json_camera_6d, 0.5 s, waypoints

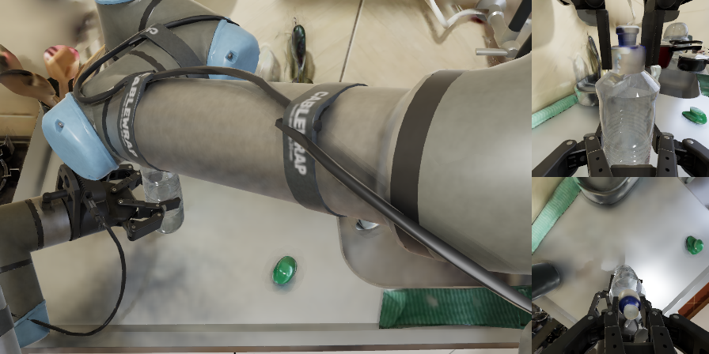R -167 -33 783, -6 58 81, 70 61 -38, 33. L -168 21 867, 78 -22 59, 54 71 -45, 60. Camera 830, 6 -58 -81
{"right": {"position": [-0.167, -0.033, 0.783], "rotation": [0.716, -0.545, 0.437, 0.696, 0.607, -0.384], "gripper": 0.033}, "left": {"position": [-0.168, 0.021, 0.867], "rotation": [0.321, -0.669, -0.670, 0.543, 0.710, -0.449], "gripper": 0.060}}

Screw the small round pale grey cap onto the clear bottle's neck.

{"right": {"position": [-0.167, -0.033, 0.783], "rotation": [0.717, -0.544, 0.436, 0.695, 0.608, -0.384], "gripper": 0.072}, "left": {"position": [-0.168, 0.022, 0.868], "rotation": [0.320, -0.672, -0.668, 0.551, 0.706, -0.445], "gripper": 0.087}}
